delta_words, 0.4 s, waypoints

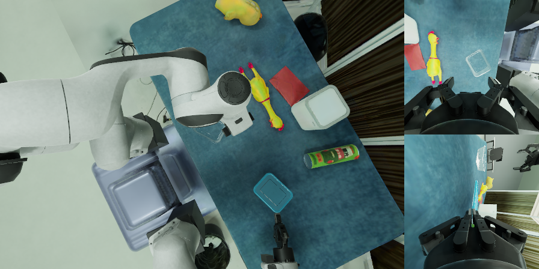R 303 956 -282, -3 35 93, 0 -93 36, 3. L 62 784 123, 0 100 0, -85 0 -53, 85. Camera 1044, 0 100 6, 100 0 0

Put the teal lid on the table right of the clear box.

R right 43 down 25 near 60 tipnear 3 cw 3 close 3 L away 1 tipaway 0 open 1
